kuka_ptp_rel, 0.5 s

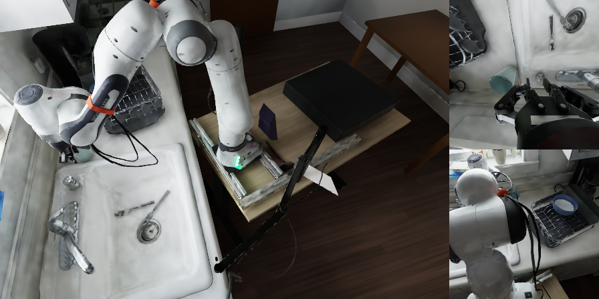R joints -16 9 2 -120 -12 138 14, 589 -170 166, 13 -17 -98, 33 94 -12, 42. Camera 336 534 922, -28 -49 -82, -87 49 0

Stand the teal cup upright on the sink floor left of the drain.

PTP_REL {A1 -2.65, A2 2.52, A3 -0.84, A4 2.51, A5 1.17, A6 -0.01, A7 -6.29}
GRIP(42.0)
